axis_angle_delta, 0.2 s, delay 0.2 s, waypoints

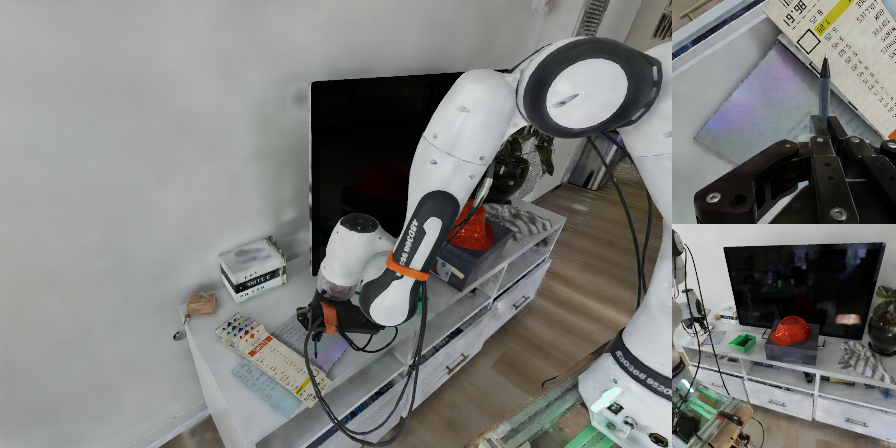R 414 -423 85, 18 -14 -97, 93 -31 21, 7. Camera 644 51 731, -42 -74 -53, -89 46 5

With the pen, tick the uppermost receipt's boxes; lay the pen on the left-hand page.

position: 1.6 0.5 1.6; rotation: -0.53 0.12 0.84 21.6; gripper: 0.0
